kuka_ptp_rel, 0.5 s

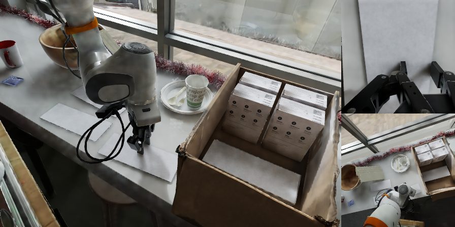R joints -11 28 -6 -144 4 172 48, 410 -141 14, -4 -2 -100, 92 39 -4, 40. Camera 134 -542 603, 52 53 -68, 73 -69 2

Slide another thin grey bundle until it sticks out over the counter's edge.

PTP_REL {A1 -1.47, A2 -0.74, A3 -0.06, A4 -2.45, A5 0.31, A6 1.78, A7 -1.87}
GRIP(39.7)
